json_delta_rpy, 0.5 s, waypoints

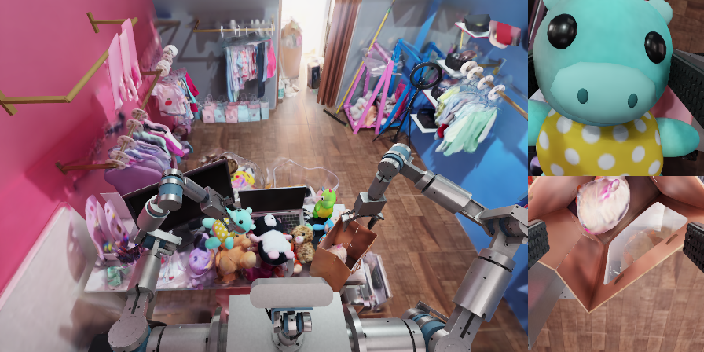R 397 -318 374, 1 1 -100, 5 -100 -1, 92. L 411 131 428, 12 -47 -87, -97 -25 0, 79. Camera -122 48 1290, 66 -1 -75, -2 -100 -1

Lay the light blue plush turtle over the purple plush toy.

{"right": {"position": {"x": 0.0, "y": 0.1, "z": 0.1}, "grip": 1.00}, "left": {"position": {"x": 76.4, "y": 92.0, "z": -115.6}, "rotation": {"roll": 7.7, "pitch": 6.3, "yaw": 36.9}, "grip": 0.67}}
